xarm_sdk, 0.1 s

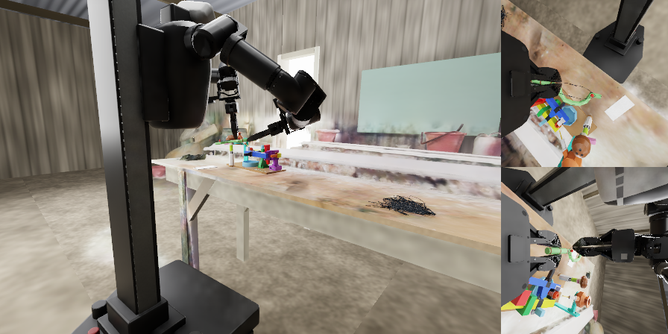R 372 -60 168, -31 87 -39, 94 34 2, 16. L 337 -4 179, 7 -11 -99, 83 56 0, 1. Camera -577 -840 258, 76 62 -18, 63 -77 0
right.set_servo_cartesian([372.0, -60.1, 167.6, 176.5, -67.3, 113.2])
right.set_gripper_position(146)
left.set_servo_cartesian([337.4, -3.7, 179.0, -180.0, 7.4, 123.9])
left.set_gripper_position(11)

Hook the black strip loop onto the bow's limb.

right.set_servo_cartesian([372.6, -59.6, 169.7, 175.7, -67.4, 114.0])
right.set_gripper_position(0)
left.set_servo_cartesian([337.4, -1.5, 177.9, -180.0, 7.3, 124.0])
left.set_gripper_position(0)
